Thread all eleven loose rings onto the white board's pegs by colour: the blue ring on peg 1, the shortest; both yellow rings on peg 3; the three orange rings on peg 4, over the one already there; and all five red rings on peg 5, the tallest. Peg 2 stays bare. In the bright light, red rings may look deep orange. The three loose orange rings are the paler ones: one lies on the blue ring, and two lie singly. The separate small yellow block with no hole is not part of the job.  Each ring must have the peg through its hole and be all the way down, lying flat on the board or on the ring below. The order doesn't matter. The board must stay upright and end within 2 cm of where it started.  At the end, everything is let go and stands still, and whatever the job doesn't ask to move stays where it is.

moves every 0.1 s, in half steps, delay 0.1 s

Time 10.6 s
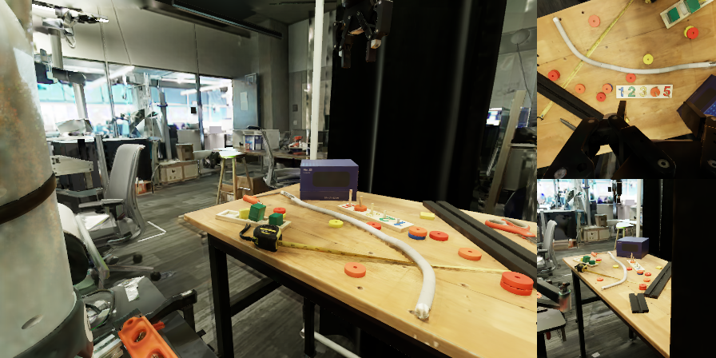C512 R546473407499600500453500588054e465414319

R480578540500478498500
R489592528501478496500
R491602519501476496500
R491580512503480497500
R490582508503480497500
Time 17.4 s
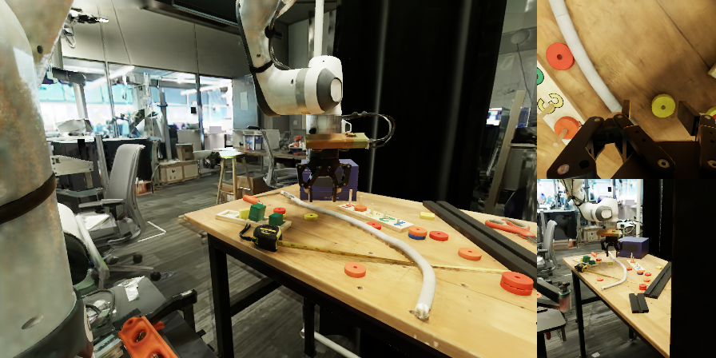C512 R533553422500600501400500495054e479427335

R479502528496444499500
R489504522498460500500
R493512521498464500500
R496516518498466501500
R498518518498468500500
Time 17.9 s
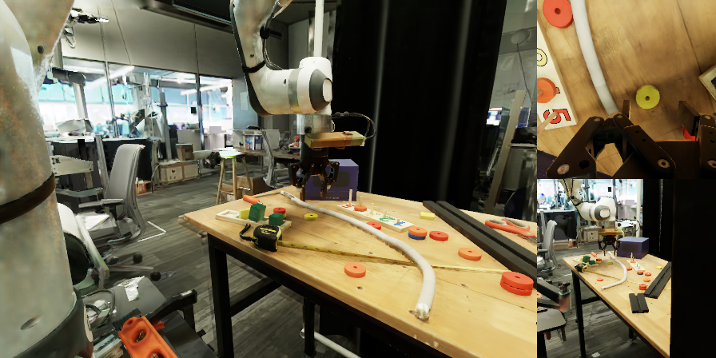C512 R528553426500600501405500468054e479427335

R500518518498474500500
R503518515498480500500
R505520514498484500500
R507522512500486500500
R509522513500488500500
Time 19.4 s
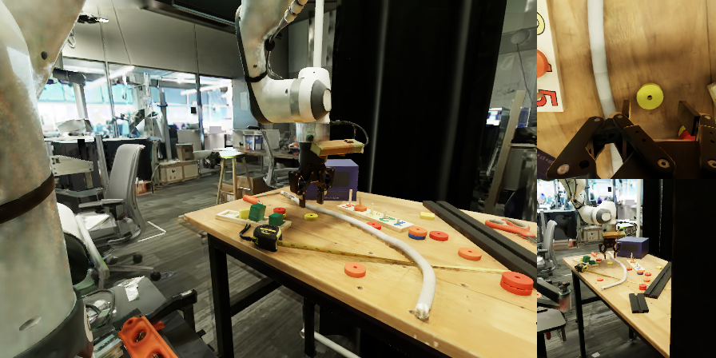C512 R528558428499600500412499452054e482431337

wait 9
R497508497
R497520497
R497520497
R497528497
R498528500
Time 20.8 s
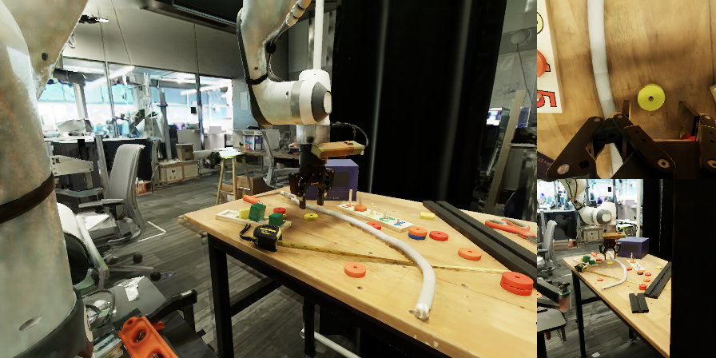C512 R528560428499600499412499452054e483432338

R500530502
R500530502
R500524500
R502522500
R502522500
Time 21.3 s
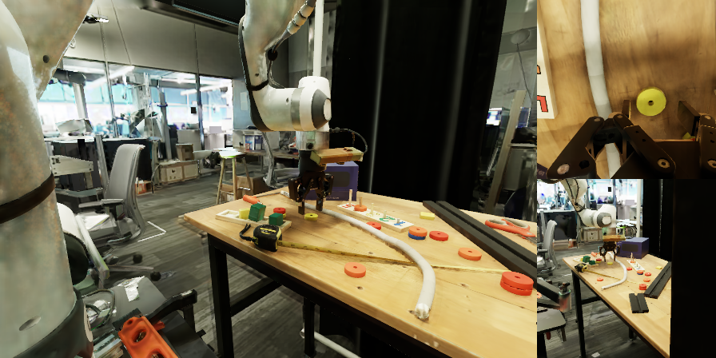C512 R528564428499600499412498452054e484433339

R504520501
R504518501
R504514501
R504510499
R506508499
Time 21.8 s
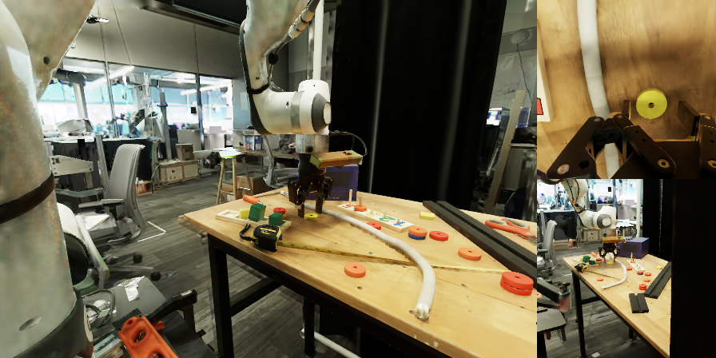C512 R527565428498600499412498452054e485434340

R504508499
R500506498
R498504500
hold
hold
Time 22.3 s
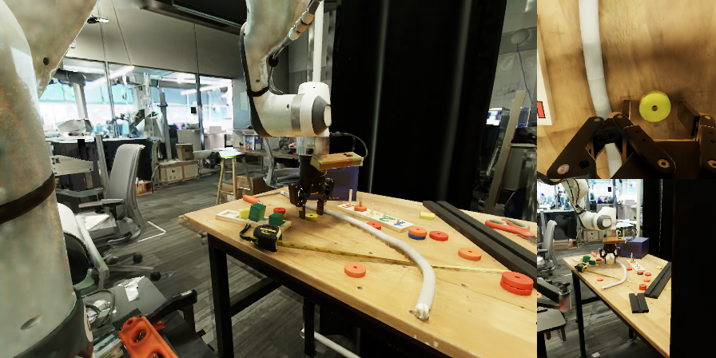C512 R528566428500600500412499453054e485434340

hold
hold
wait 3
R500498500500500500468
R500500500500500500468
R500500500500500500471
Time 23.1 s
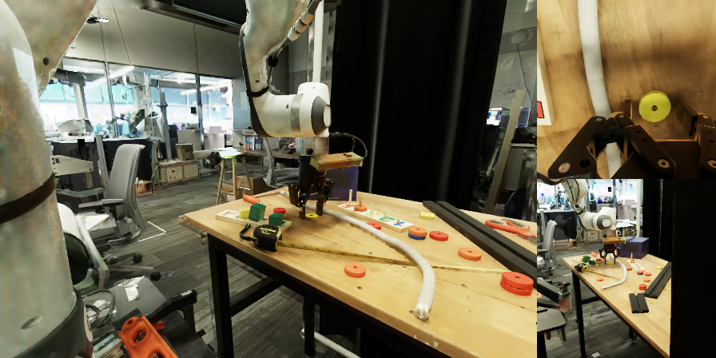C512 R528567428500600500412499453041e484434340

R500498500500500500481
R500486500500500500486
R500470500500500500486
R511438498502500499486
R521408497
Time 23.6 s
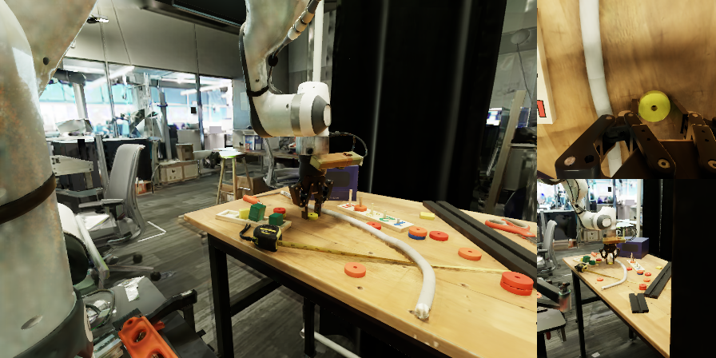C512 R529565429500600500412501453036e484433339

R545410492502500499490
R565420487502500500490
R577440487502498500490
R587464490
R590482493503498505490
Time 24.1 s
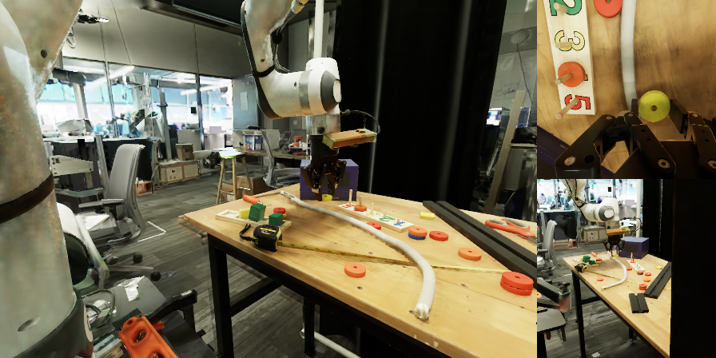C512 R541551427506600503412507453036e483430336

R593492497503498505490
R596502502505498505490
R591510507503498507490
R582512509503498507490
R561512512503498507490
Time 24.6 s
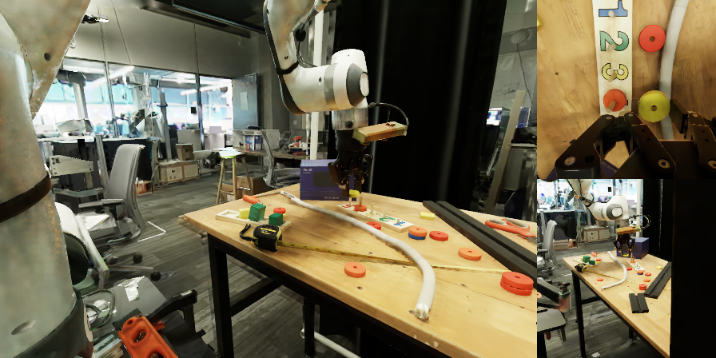C512 R558550424509599505412510454036e488433335

R548512514503496507490
R540510512503496507490
R537510511502496509490
R535508508502498509490
R531508507502498509490
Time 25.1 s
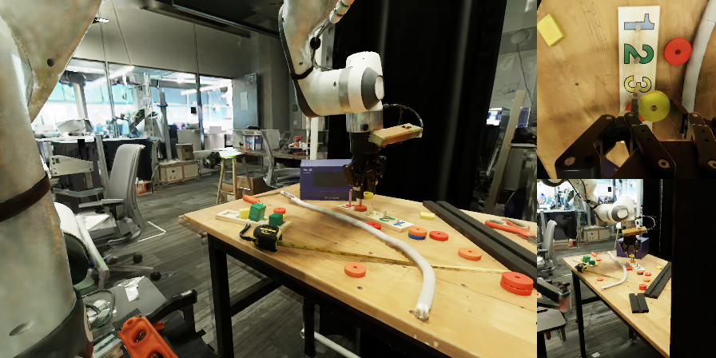C512 R566551425510599506412511454036e491437336

R523508507502498509490
R515514508500498508490
R508518508500498508490
R506522508500498508490
R506520508501496506490
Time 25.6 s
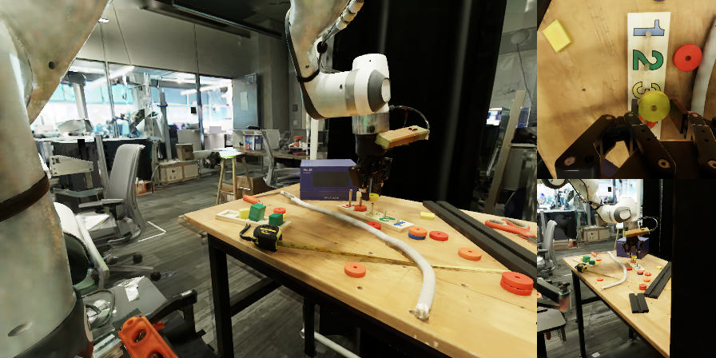C512 R568553425510599506412511454036e493439336

R506516508501496506490
R508510510503496507490
R508506510503498505490
R508504510503498505490
R508504510503498505490
R508504510503498505490
R506504510503498507490
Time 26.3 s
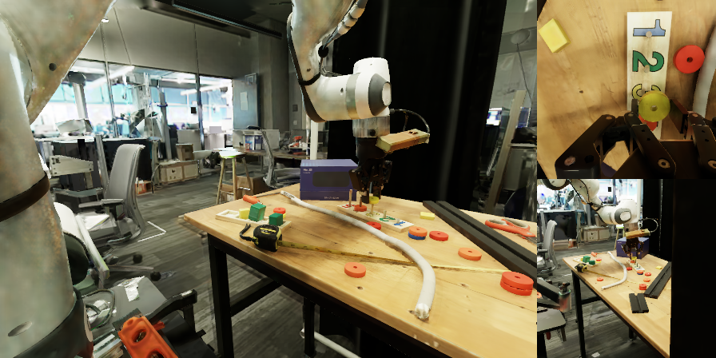C512 R569554425509599506412511453036e494440337

R503504505
hold
hold
R496498501
R494496501
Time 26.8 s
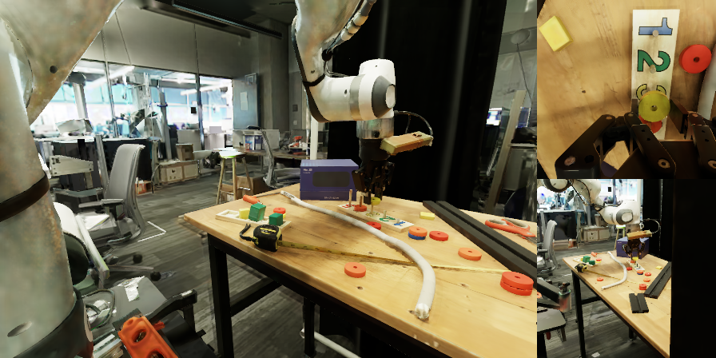C512 R570555426507600507412509453036e495442337

R494496501
R494498501
R496498499
hold
hold
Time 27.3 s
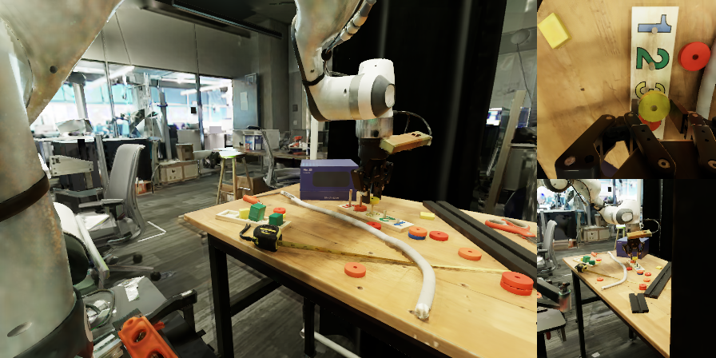C512 R569555426506600507412509453036e495442337

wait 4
R498504501
R497508503
R498512501
R500516502
R500516502
R501514504
R503510505
R504508507
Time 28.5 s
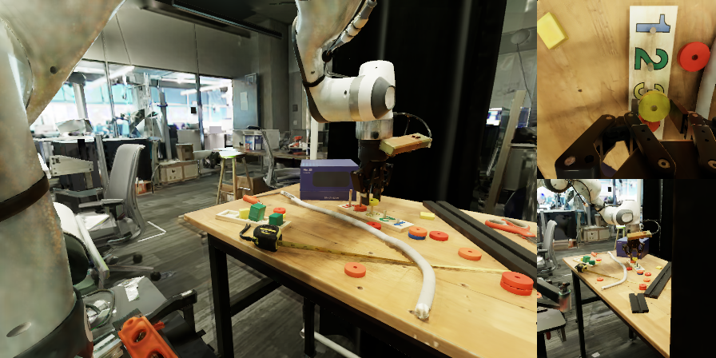C512 R569556426505600507412508453036e496442337

R506508508
R508508510
R510508511
R509508513
R509508513
R510508511
R508510510
R506512508
R504510507
R503510505
R503510505
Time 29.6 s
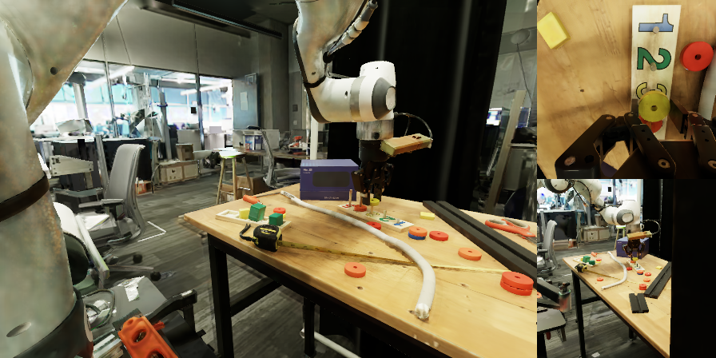C512 R570556427505600507412508453036e496443338

R501510504
R501510504
R501510504
R501510502
R503506503
R506498501
R508492500
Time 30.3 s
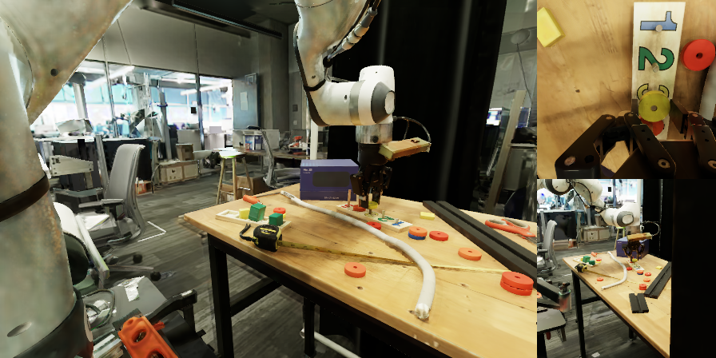C512 R569558427504600507412507453036e497444338

R508492500
R507494497
R505496497
R501498496
R499498496
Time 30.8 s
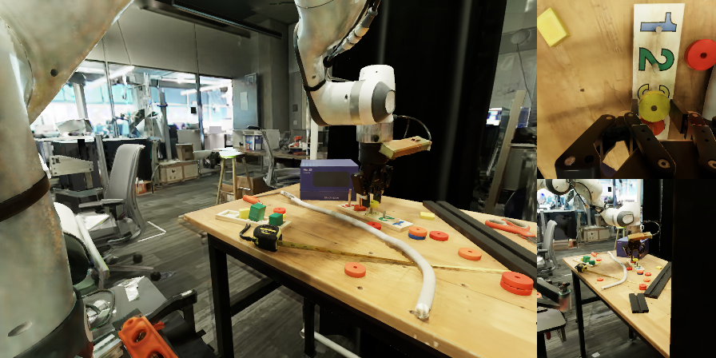C512 R570558428506600507412509453036e497444338

R499498496
R499498496
R500510498
R502524500
R501532502
R501542504
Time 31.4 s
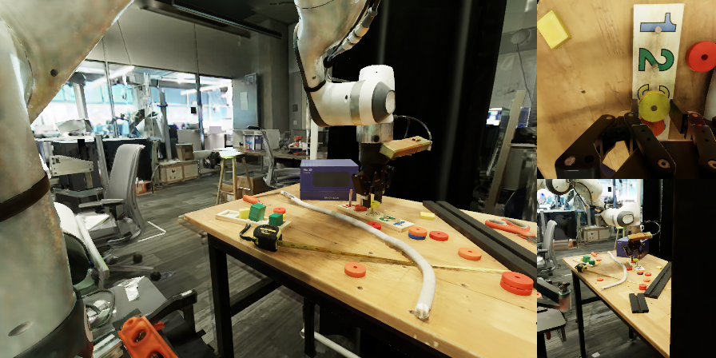C512 R571558427506600507412509453036e497445339

R501536504
R501528506
R501516506
R503510507
R503506507500500500518
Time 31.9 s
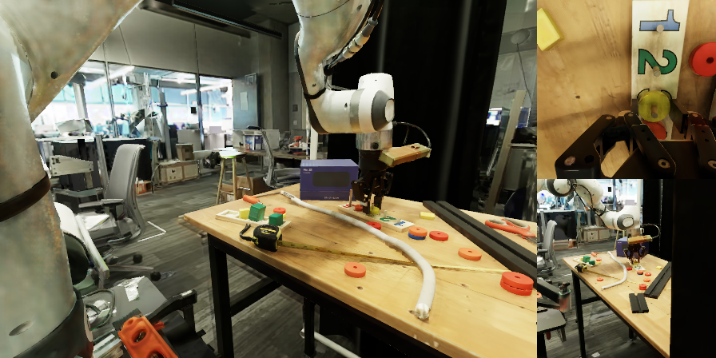C512 R570562427506600507412509453036e497446339

R503506507500500500518
R503484507500500500518
R501464504500500500509
R500450498500488500500
R494442490498476501500
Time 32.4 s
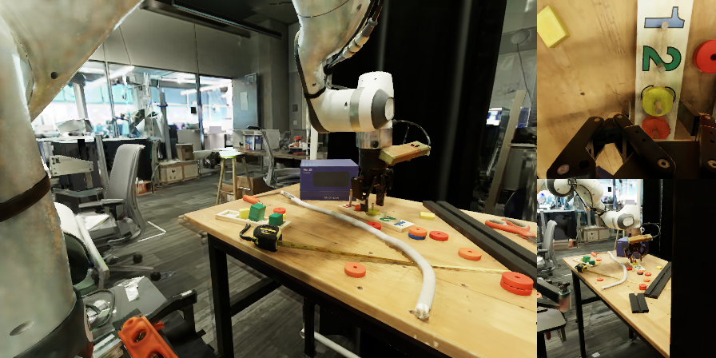C512 R572560429508599508413511453054e497446339

R487448476495460503500
R481456467493450504500
R477468458492446506500
R474478453492442506500
R471486450492442506500
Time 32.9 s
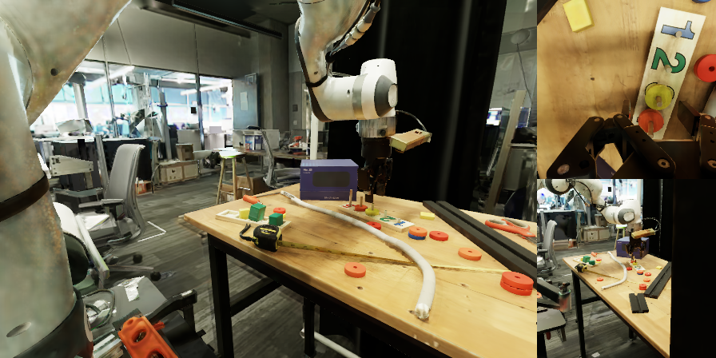C512 R572554427507599507428510431054e497443337

R467488447492440506500
R465486447492440506500
R463486446492440506500
R463484446493440504500
R463486446493440504500
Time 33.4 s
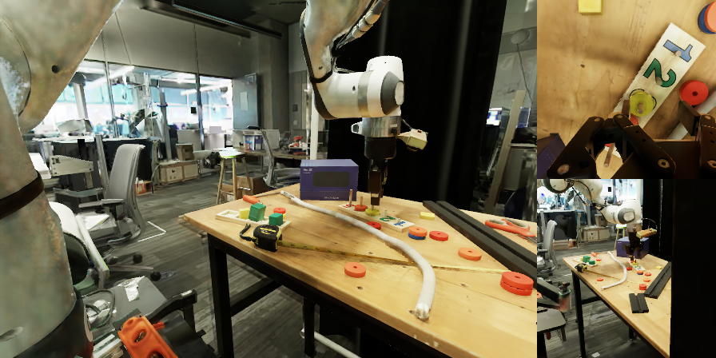C512 R571554421505600506455507411054e498441333

R463488448493440504500
R463490448493440504500
R465494448492440506500
R465498448492440506500
R466502453494440507500
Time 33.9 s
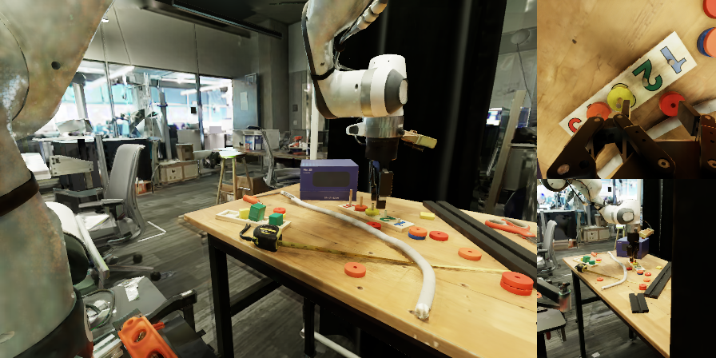C512 R569555415503600503488504401054e499440329

R467506455495440505500
R470500464495456505500
R470502470495458505500
R473504477497460505500
R472506479497460505500
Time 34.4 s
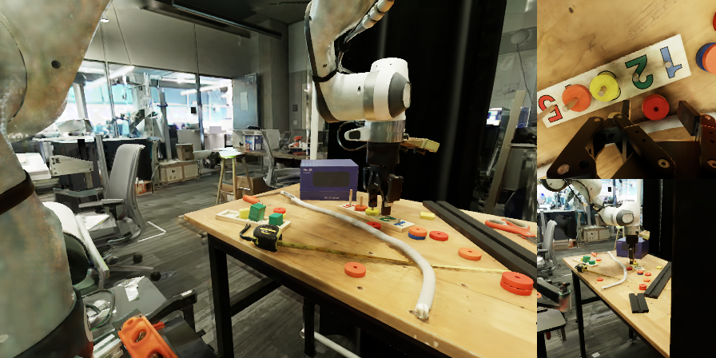C512 R568558411502600501516501401054e500439327

R476510482497468505500
R477512484497474505500
R478516489499478506500
R480512491499484506500
R481506491501488506500
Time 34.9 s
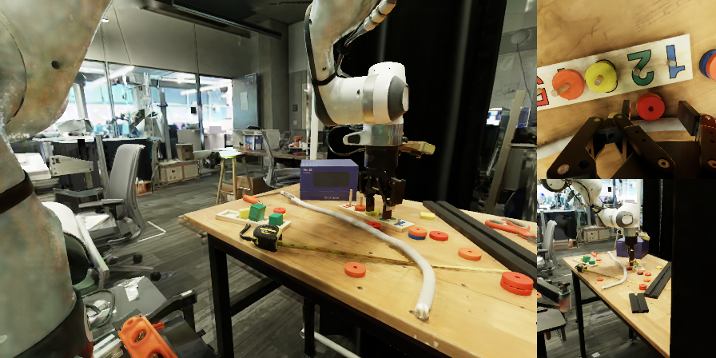C512 R567560410502600499529499404054e500440327

R483502494501490506500
R483498494501492506500
R483496494501494506500
R483496494501494506500
R485498492501494504500
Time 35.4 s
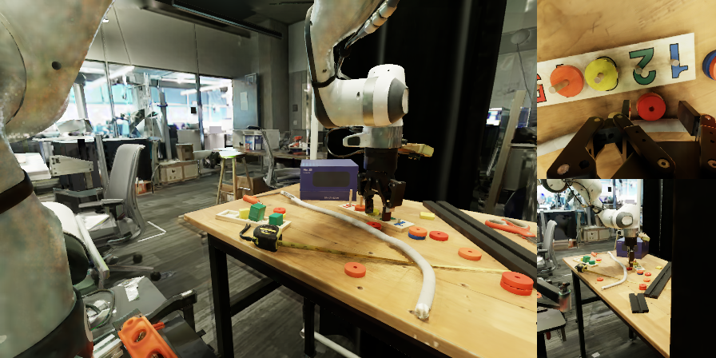C512 R566561410501600500531499405054e501440326

R489498493
R491500494
R495498497
R497498497
R498496500
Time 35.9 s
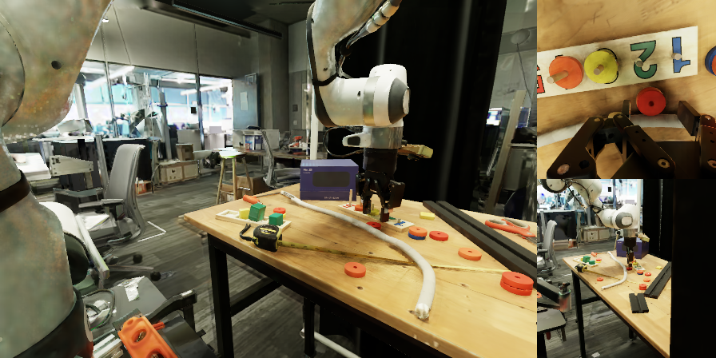C512 R565561409500600500533500406054e501440325

R500496498
R500496498
R500496498
R500496498
R500496498
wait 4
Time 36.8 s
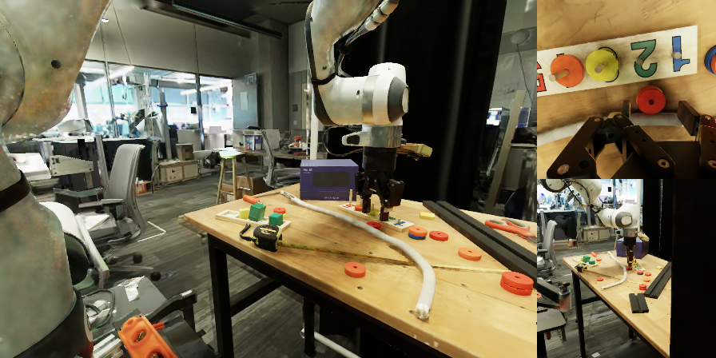C512 R565560409500600500533500406054e501439325

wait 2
R502510500
R502518500
R502522500
R503524503500502500500
R504528507
R505530512
R505532514
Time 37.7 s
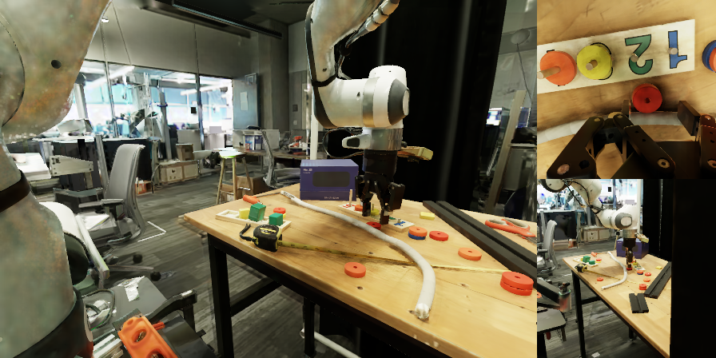C512 R564562407499600499533499406054e501440325

R506530516
R508524516
R508520516
R510516519
R510516519
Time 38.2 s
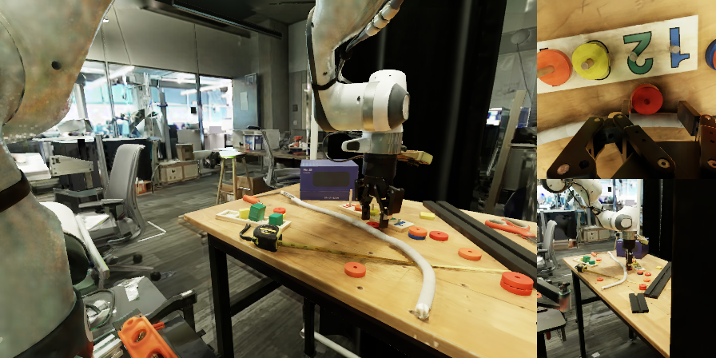C512 R564564407498600498533499406054e502441325

R510516519
R508514516
R507510512
R508506508
R507500506
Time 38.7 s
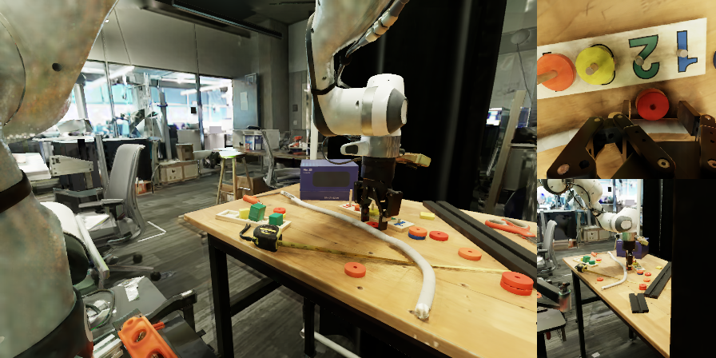C512 R564566409500600500533500406054e502442326

R505498503
hold
hold
hold
R497500497
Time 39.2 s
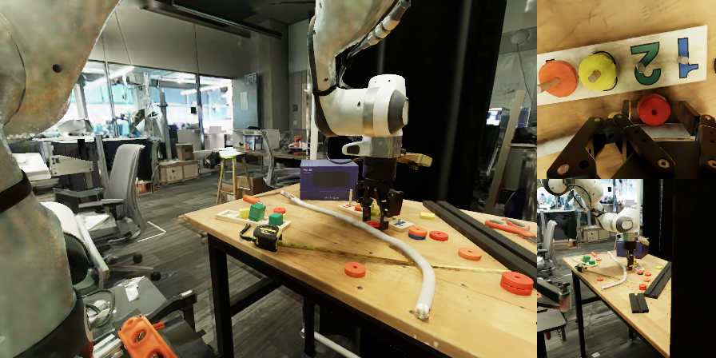C512 R565566409500600500533500405054e503442326

R497500497
R497500497
R497500497
R497500495
R497500495
R499500498500500500468
R499500498500500500468
R499500498500500500471
R499500498500500500481
R499484498500500500487
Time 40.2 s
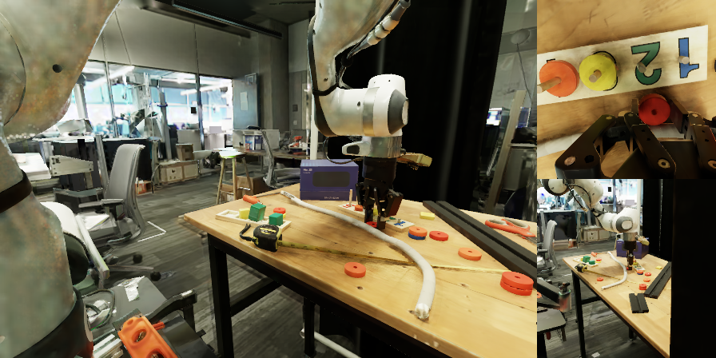C512 R565566409500600500533500405036e502442326

R499466498500500500487
R498444500500516500487
R498422501502530500490
R493410511504544501490
R489406520505552503490
R482414533505556503490
